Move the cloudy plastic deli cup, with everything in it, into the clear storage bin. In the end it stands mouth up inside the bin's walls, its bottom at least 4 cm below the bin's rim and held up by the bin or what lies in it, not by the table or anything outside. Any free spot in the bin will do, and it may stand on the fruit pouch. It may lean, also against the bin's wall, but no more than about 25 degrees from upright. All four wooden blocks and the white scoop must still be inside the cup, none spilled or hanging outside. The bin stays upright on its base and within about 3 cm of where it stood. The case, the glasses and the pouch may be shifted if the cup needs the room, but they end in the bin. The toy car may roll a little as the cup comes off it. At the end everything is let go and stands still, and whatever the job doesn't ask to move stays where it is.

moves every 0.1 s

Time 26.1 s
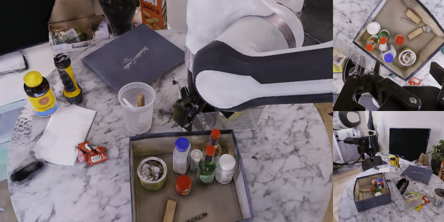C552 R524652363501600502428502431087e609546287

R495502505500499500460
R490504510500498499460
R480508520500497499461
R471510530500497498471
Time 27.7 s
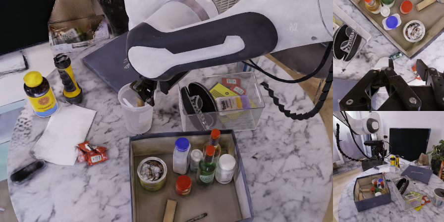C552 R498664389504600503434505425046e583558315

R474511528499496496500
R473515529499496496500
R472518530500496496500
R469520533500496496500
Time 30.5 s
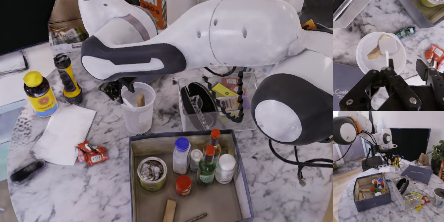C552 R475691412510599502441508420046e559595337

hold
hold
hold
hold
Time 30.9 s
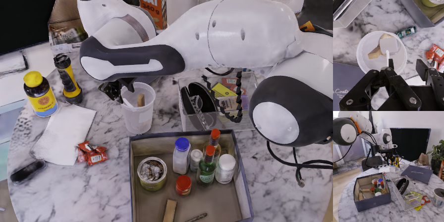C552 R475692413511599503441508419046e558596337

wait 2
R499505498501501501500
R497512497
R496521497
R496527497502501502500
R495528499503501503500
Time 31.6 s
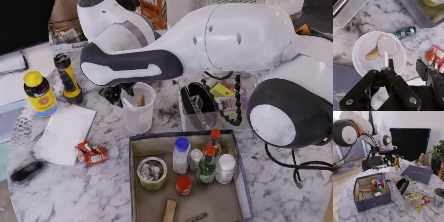C552 R474696412511599503442508419046e557597337

R497525500503502503500
R499520500503502503500
R500516499502502502500
R501513499502502502500
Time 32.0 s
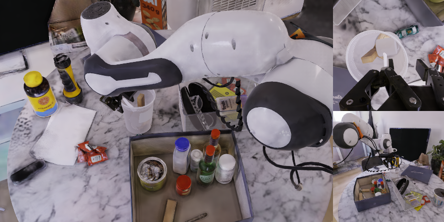C552 R474702412509599504442508419046e557599338

R500511499502503502500
R500510499502503502500
R500511499502503502500
R500511499502502502500
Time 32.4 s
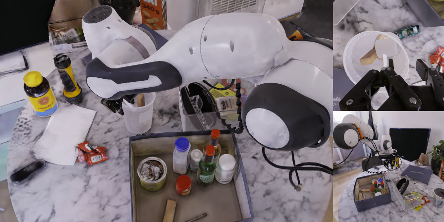C552 R474705412509600504442508419046e557600338

R500508499502502502460
R500506499502503501460
R500503499502503501460
R500502499502503502467
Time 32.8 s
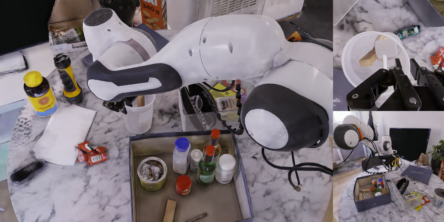C552 R474706412509599504442509419018e557601338

R500502499502502502477
R500502499501502502487
R501501498
R502499498
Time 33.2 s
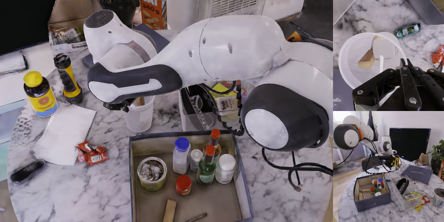C552 R473707413508600505441509420003e557601338

R502499498
R502499498
R502499498
R502499498
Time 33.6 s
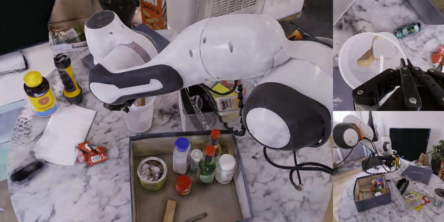C552 R473707412507600506441509420003e557600338

R502499499
hold
hold
hold
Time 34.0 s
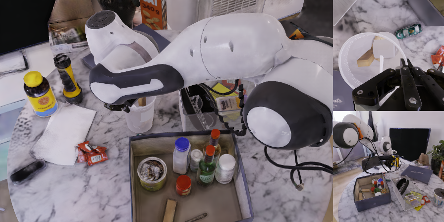C552 R474707412508600505441509420003e557599338

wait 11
R500494500
R500488500
R500474500
R500463500
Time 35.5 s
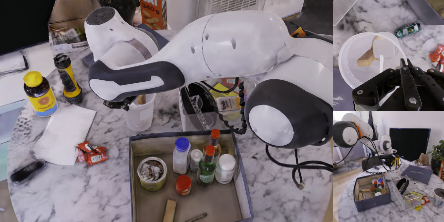C552 R474703412507600505441509420003e558597337

R501447500500501498497
R501436499
R501428499501502498497
R501425499501502498497
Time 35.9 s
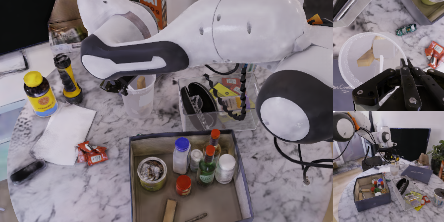C552 R474684413509599506440510421003e560590335

R513431500501502497497
R525437501501502497497
R537459502501502497497
R547478504501502497497
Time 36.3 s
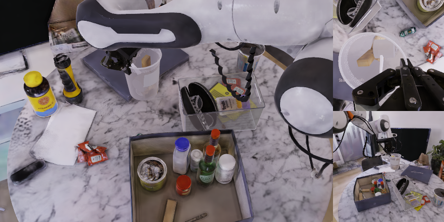C552 R480665413511599507438512423003e564582332

R554493503501502496497
R542501501501501497497
R540503501
R541503501503499498497
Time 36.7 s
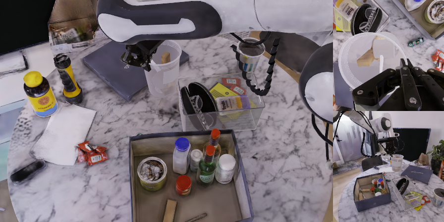C552 R493664414515599505436514425003e570574330

R547503502503499498497
R537502502503499499497
R539501503503499499497
R542501503503499499497
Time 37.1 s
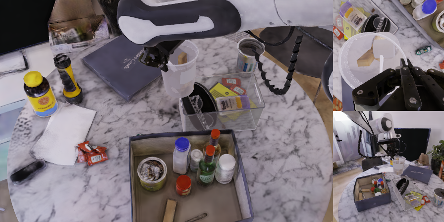C552 R503665415517598506435515425003e575569328

R547501504503499499497
R537501504503498499497
R538500504503498499497
R540500504503499499497
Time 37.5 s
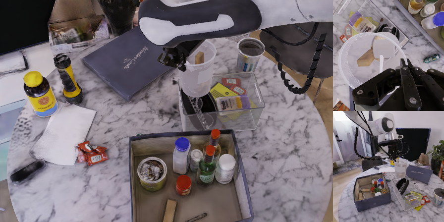C552 R517666416519598506435518426003e580564325

R545501505503499499497
R535500505503499500497
R537501505503498500497
R539501505503498500497
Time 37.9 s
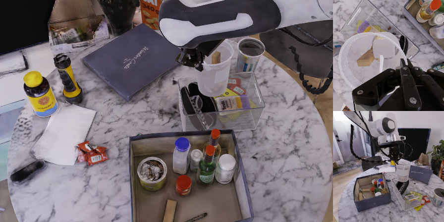C552 R528667417521598506434519427003e585561323

R542502505503498499497
R534501505503499500497
R530503505503499500497
R526505504503498500497
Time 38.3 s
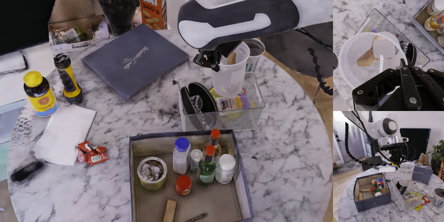C552 R538668417522597507433520428003e588558321

R523506505503498500497
R521506505503498500497
R517504506503498501497
R513502506503498501497
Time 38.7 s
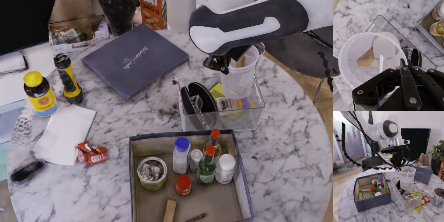C552 R545670417523597507433521429003e590557321

R510501506503497501497
R509502506503497500497
R508503506503498500497
R508503507503498501497
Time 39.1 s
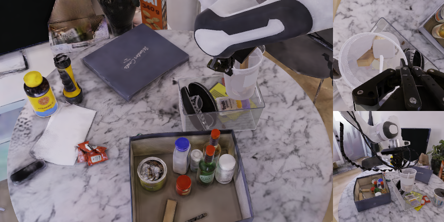C552 R548672417524597507433522429003e591557320

R508503507503498501497
R506501507503498501497
R504500507503498501497
R502498506503498501497
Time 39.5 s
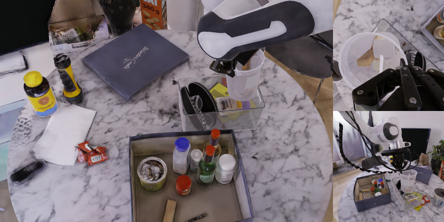C552 R549673417524597508433522429003e591557320

R501497506503498501497
R501497507502498501497
R500497507502498501497
R501498506
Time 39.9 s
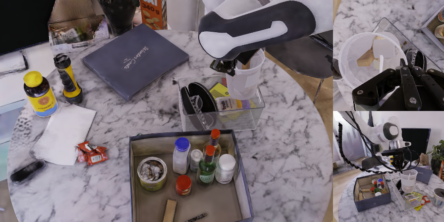C552 R550672418523597509433522429003e592557320

R500499504
hold
hold
hold
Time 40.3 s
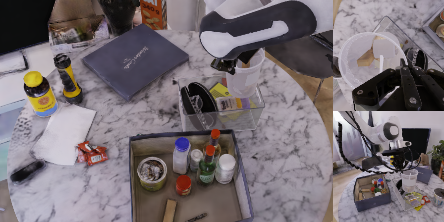C552 R550672419522597510434522428003e592557320

hold
R500503499
R501506499
R501508499
R502509499
R502510500
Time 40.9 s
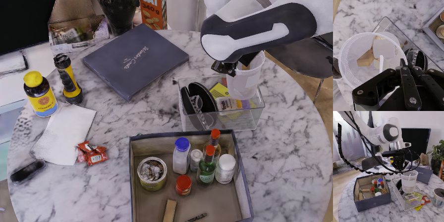C552 R550674418522597510434522428003e592557320

R501510501
R501511501499501500497
R501512502
R500512502
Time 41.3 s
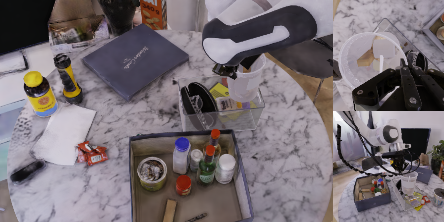C552 R551676418522597509434522428003e592557320

R500514502
R499514502499501501497
R499514502
R499514502
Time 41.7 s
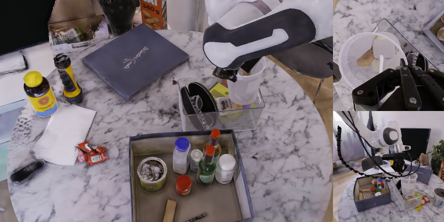C552 R551678417522597509434522428003e591557321

R499514502
R498514501498501501497
R498514501
R498514501
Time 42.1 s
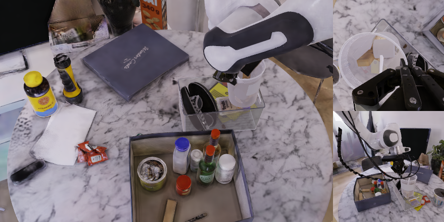C552 R552681417522597509435521427003e591558322

R498514501
R498514501
R498515501
R498514501
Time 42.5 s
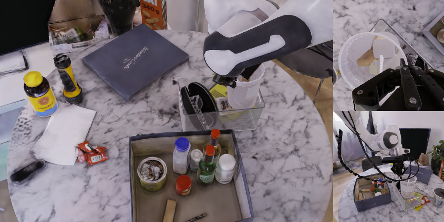C552 R552683416522597508435521427003e590558323

R499514501
R499515501
R499514501
R499514501
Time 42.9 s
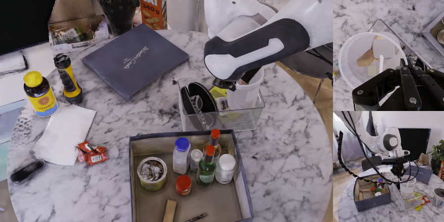C552 R552686416522597508435521427003e590559323

R499515501
R499514501
R499514501
R499514501
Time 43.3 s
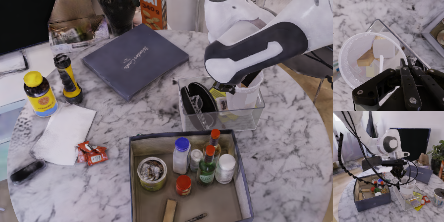C552 R552688415521597508435520426003e589559324

R499514501
R499515500500503500497
R499516499500503500497
R500515499500503500497
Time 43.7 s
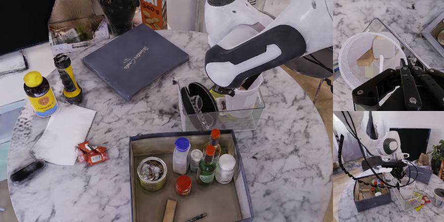C552 R552691415521597508436520426003e589560325

R500516499500503499497
R500516498500504499497
R500515498500504499497
R500516498499504499497
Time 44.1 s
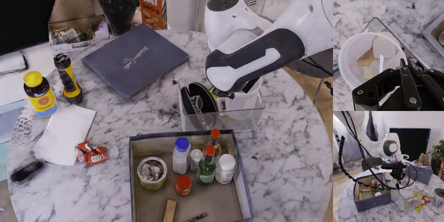C552 R552693415521597509436520426003e588561326

R500516498499503499497
R500516498499503500497
R500517498500503500497
R500517498500503500497
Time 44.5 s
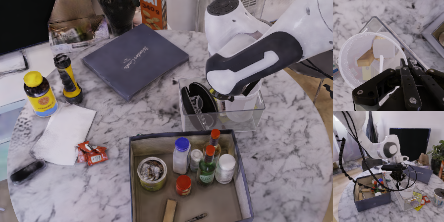C552 R552696414521597508436520426003e588561326

R500516499500504499497
R500516499499504499497
R499517500499504499497
R499516500500503499497
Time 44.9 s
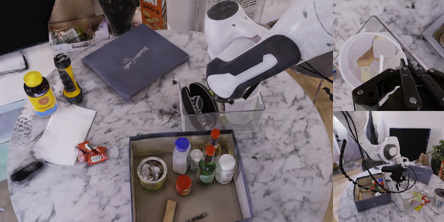C552 R552698414521597508436520426003e587562327

R499517500500503499497
R499517501500503499497
R499516501500504499497
R499516501500504499497
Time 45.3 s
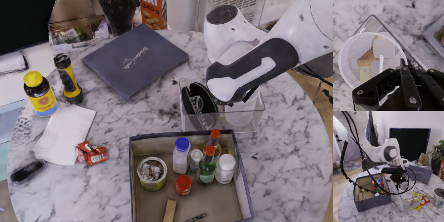C552 R552701414521597508436520426003e587563329

R499518501500503499497
R499519501499503499497
R499520501499503500497
R499523501499503500497
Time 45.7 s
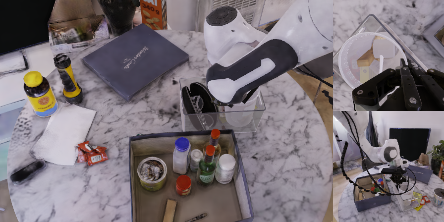C552 R552702414521597509436520426003e586564329

R499524501499503500497
R500500500500500500497
R500500500
hold
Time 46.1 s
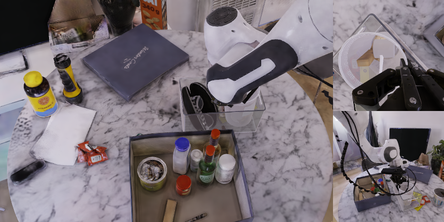C552 R552702414521597509436520426003e586564329

hold
R500502499
R500502499
R500502499500500500532
R500502499500500500532
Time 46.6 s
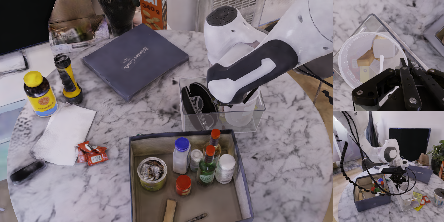C552 R552702414521597509436521426009e586564329

R500502499500500500531
R500501500500500500521
R499501501500500500512
hold
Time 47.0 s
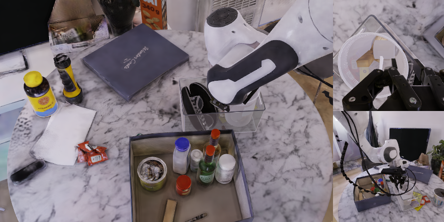C552 R552702413521597509436520426036e586564329

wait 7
R498492500
R496484499
R494464499
R494445497
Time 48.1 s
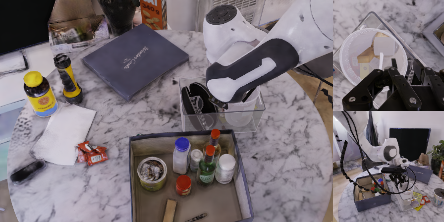C552 R551698414520597510436521426036e587562327

R497438495499501499540
R499438493498501499540
R501457492497501500540
R501475491497501500539
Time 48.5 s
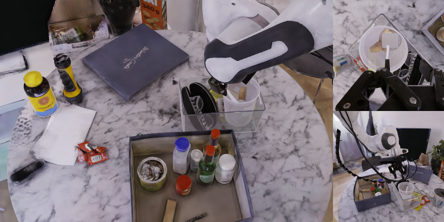C552 R550683415521597512436523426062e591557321

R501490491497501500530
R501497491496501500520
R501499491496501500511
R500499491496501500500
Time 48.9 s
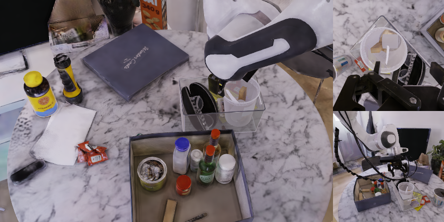C552 R550682414521597511436522426088e591557320

R500498493
R499497496
R499496498
R500496500
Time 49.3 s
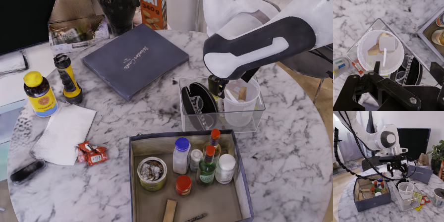C552 R550682413521597508436520426088e591557320

R500497501
hold
hold
hold
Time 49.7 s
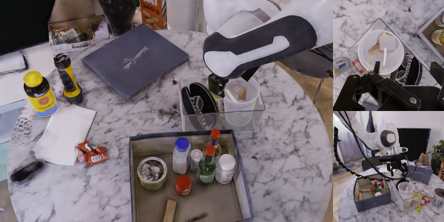C552 R550681413521597508436520426088e592556320

hold
hold
hold
hold
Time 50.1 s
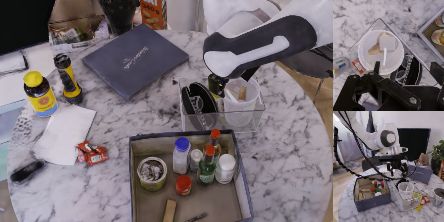C552 R550681413521597508436520426088e592556320

hold
hold
hold
hold
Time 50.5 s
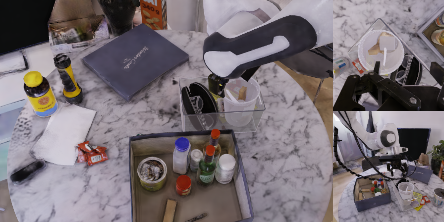C552 R550681413521597508436520426088e592556320

hold
hold
hold
hold
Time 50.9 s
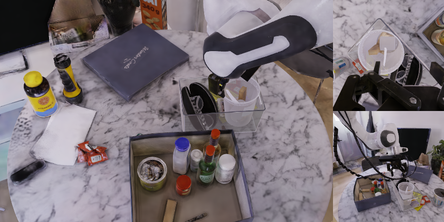C552 R550681413521597508436520426088e592556320

done
